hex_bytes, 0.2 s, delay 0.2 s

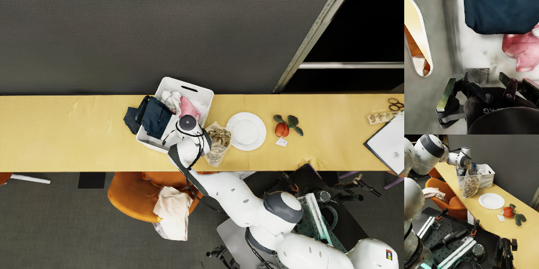R -88 1135 322, -8 99 8, 38 -4 92, 88. Camera 1182, -1 95 30, 100 1 0

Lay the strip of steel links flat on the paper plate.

800800800800800800000
